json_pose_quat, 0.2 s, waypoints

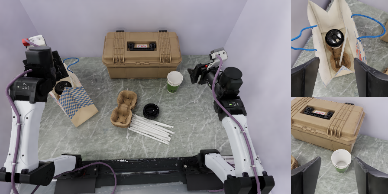R 340 -247 354, 94 33 -10, 34 -94 0, 57. L 303 339 388, 79 37 -48, 42 -91 -1, 59. Camera -163 -3 953, 52 -3 -86, -4 -100 1
{"right": {"position": [0.340, -0.247, 0.354], "rotation": [0.116, -0.731, -0.125, -0.661], "gripper": 0.057}, "left": {"position": [0.303, 0.339, 0.388], "rotation": [0.113, -0.842, -0.182, -0.496], "gripper": 0.059}}

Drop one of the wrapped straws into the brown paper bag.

{"done": true}
